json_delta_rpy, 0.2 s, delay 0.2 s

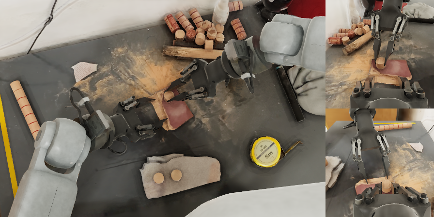R 390 -18 30, -13 76 -64, 99 17 0, 23. L 361 13 12, 33 -69 -64, -90 -43 0, 55. Camera 111 31 1076, 23 -3 -97, -12 -99 0

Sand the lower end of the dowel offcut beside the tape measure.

{"right": {"position": {"x": -0.9, "y": -1.1, "z": -4.1}, "grip": 0.11}, "left": {"position": {"x": -0.2, "y": 0.2, "z": -1.8}, "grip": 0.63}}
